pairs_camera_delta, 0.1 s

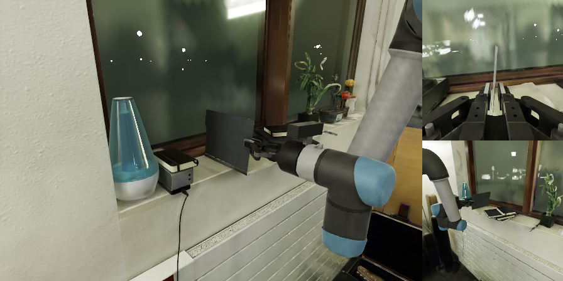R 106 9 632, -60 -22 77, 80 -11 59, 12. Camera 288, -2 -95 -30

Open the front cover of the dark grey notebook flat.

position x=-15 y=+1 z=-11 rotation rx=+7.1 ry=+2.5 rz=-8.5 grip=-1
